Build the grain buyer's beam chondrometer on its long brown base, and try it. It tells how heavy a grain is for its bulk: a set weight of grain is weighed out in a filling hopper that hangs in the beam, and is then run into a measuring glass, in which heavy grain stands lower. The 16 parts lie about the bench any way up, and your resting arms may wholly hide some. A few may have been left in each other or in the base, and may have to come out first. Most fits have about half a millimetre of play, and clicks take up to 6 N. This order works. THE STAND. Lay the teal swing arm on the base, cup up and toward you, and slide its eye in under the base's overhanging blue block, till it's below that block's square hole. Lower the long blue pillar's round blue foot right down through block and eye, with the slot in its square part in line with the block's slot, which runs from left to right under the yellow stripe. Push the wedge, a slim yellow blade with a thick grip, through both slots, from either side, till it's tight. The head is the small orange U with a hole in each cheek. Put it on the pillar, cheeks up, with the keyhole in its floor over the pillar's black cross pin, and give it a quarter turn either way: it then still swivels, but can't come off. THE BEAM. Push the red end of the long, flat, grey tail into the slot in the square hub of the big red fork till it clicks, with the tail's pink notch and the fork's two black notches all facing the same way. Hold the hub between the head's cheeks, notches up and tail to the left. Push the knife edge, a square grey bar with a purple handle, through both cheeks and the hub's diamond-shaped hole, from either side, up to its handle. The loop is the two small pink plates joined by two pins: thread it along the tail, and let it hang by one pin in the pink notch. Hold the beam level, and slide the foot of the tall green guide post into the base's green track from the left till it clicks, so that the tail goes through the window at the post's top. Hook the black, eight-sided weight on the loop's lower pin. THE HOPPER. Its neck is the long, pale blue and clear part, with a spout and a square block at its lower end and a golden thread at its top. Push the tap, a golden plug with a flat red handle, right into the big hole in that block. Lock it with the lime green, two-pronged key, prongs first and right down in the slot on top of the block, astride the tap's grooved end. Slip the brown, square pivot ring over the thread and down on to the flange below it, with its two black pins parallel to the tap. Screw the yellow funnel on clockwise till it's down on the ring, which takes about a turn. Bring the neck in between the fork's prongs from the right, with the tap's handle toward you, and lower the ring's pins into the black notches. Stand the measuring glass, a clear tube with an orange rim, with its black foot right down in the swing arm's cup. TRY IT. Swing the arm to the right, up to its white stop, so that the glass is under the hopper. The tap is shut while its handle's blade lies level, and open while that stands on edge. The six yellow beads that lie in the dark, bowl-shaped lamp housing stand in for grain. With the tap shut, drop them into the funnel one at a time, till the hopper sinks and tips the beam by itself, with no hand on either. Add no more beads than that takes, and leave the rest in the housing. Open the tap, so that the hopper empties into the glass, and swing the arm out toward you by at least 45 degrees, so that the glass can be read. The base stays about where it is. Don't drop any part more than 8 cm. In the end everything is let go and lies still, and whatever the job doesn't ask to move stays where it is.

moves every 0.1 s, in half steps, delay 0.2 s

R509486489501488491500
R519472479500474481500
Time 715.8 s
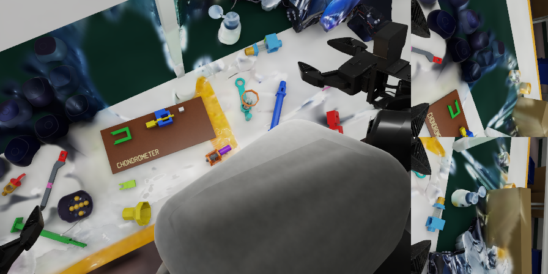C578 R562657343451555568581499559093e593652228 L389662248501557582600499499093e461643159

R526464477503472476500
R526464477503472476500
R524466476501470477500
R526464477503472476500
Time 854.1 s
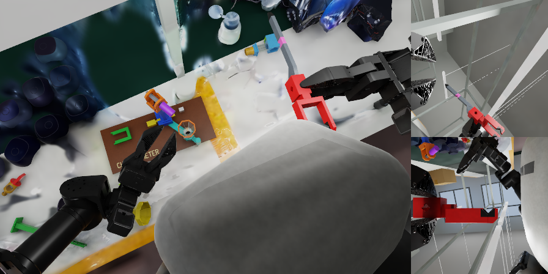C578 R539619301404481478514403521030e641588270 L477641287554444563584542465024e406630203

R487478504471510515490e503526484
R485476505470510518490e501528485
R485476507470508518490e500530485
R484476509468508519490e498532486
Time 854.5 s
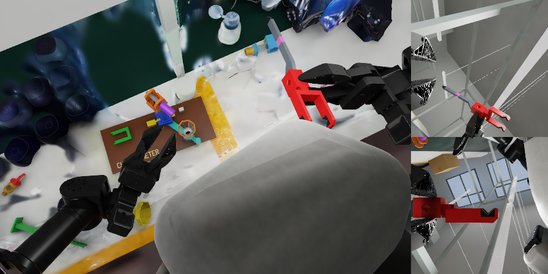C578 R537614302406467492527412538030e642593267 L477641287554444563584542465024e406630203

R484476509467506521490e496534489
R482480510465504522490e493538492
R481480512465502522490e490538495
R481482512465500522490e489538497
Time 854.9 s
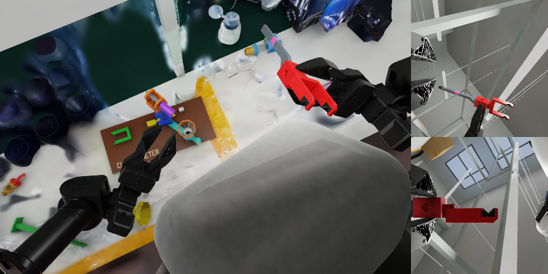C578 R533609304412454506542428556030e641599264 L477641287554444563584542465024e406630203

R479484513463498522490e485540500
R475488512463496522490e483540505
R471490509463494522490e482538508
R470494510462492520490e478536511
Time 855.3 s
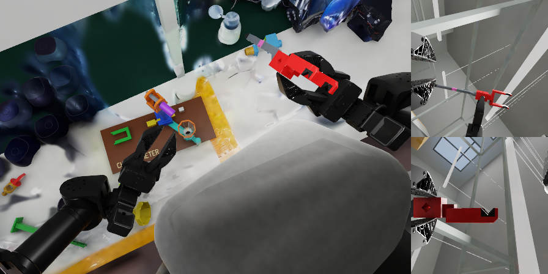C578 R530605307420444521551453572030e639607264 L477641287554444563584542465024e406630203

R466498507464488520490e478534516
R464500505466486517490e476534518
R461502502466484517490e474530519
R458506499465484515490e474528523
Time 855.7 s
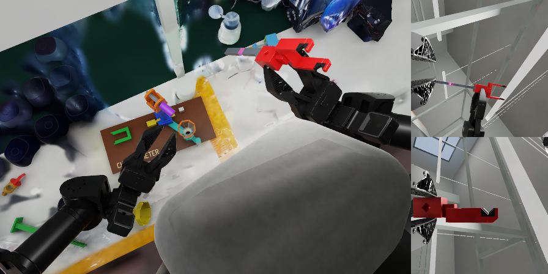C578 R524604310427440532551483584030e634615266 L477641287554444563584542465024e406630203

R454510494466482513490e474524525
R453512490470480512490e472522526
R452514488471480509490e473520527
R451514486473480507490e475514527
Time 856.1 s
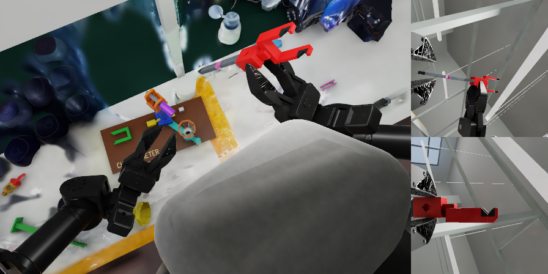C578 R515606311429442539542510590030e629620271 L477641287554444563584542465024e406630203

R452518482475480506490e475512527
R453520479474480504490e476510529
R457520476478480503490e478506528
R458520474480480502490e479504526
